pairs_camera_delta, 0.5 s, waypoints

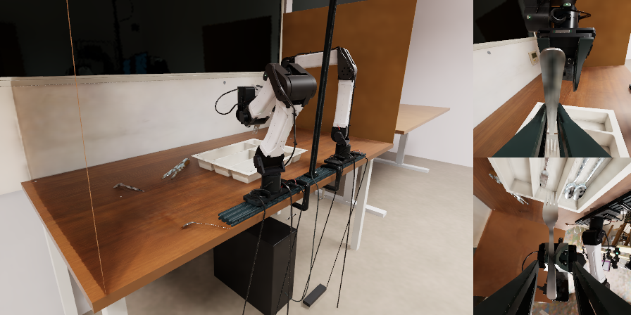R 132 -229 1212, -52 73 -43, 84 35 -42, 41. L 96 -207 1171, 38 -28 88, 91 30 -30, 12. Camera 428, 0 -95 -31

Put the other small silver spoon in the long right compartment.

R: position x=+53 y=-58 z=+117 rotation rx=+2.3 ry=+17.3 rz=+9.2 grip=+1 | L: position x=-22 y=+49 z=+6 rotation rx=-29.8 ry=-3.4 rz=+18.2 grip=-12
